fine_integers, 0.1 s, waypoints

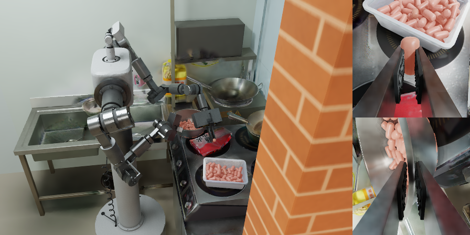R 375 92 101, 51 60 -62, -40 -47 -79, 8. L 539 -98 148, 18 -68 -71, -96 -27 2, 9. Camera 116 -1552 1328, 11 82 -56, 99 -14 0
37475,9234,10086,-21235,7799,-3744,831,53886,-9840,14792,20288,-15290,8115,890

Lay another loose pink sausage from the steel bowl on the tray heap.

37492,9216,10082,-21260,7773,-3756,351,55333,-21149,12792,19535,-14804,9015,599
